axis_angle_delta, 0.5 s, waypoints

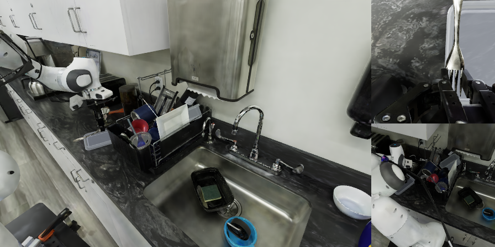R 522 332 107, -5 -3 -100, 50 87 -5, 22. Camera 71 -457 597, 73 46 -51, 52 -85 -2

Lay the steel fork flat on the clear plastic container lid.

position: 8.8 0.2 -5.0; rotation: 0.53 0.50 0.69 3.0; gripper: 0.0
